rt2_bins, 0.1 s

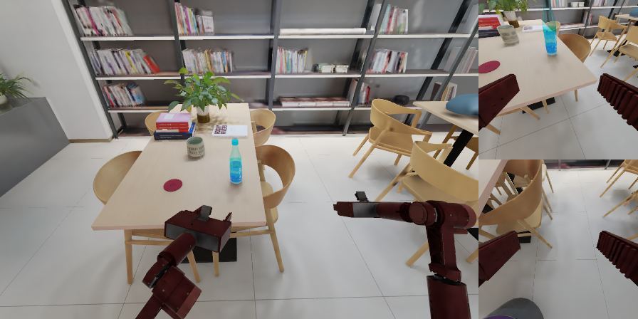R 613 -396 104, 71 1 -71, 0 -100 -1, 92. L 557 82 140, 86 -28 -43, -30 -95 0, 92. Base. Camera 96 1 672, 82 0 -57, 0 -100 0

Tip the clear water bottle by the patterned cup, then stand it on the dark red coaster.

0 128 128 128 128 128 128 0 128 128 128 128 128 128 0 132 128 128
